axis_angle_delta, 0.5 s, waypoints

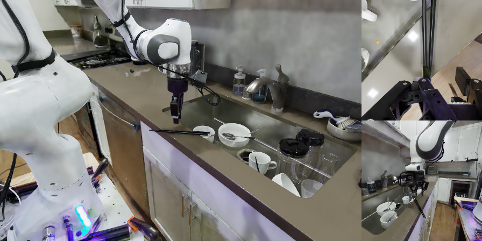R 421 95 74, -4 0 -100, -73 -68 3, 41. Camera -17 -506 467, 53 70 -48, 79 -61 -1

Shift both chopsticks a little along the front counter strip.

position: 1.4 0.7 0.9; rotation: -0.09 -0.97 0.21 2.6; gripper: 4.0
